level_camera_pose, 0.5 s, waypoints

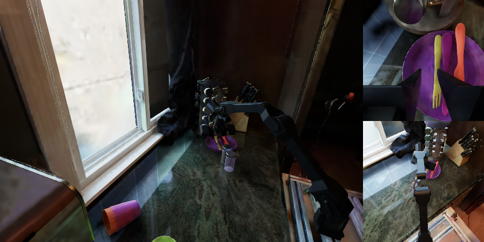R 200 488 888, -2 88 47, 100 -2 9, 26. Camera 546, 0 40 92, 100 -1 0
R550622472498588547600498509026

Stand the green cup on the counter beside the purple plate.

R542605442479587545594504535086
